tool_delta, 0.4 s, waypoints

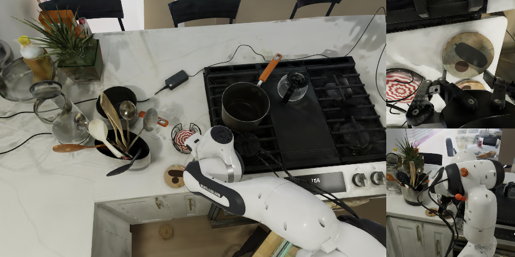R 6 1019 324, -23 97 -2, -3 -3 -100, 82. Camera 1031, 0 89 46, 100 0 0

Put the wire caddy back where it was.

R481493437503500499460
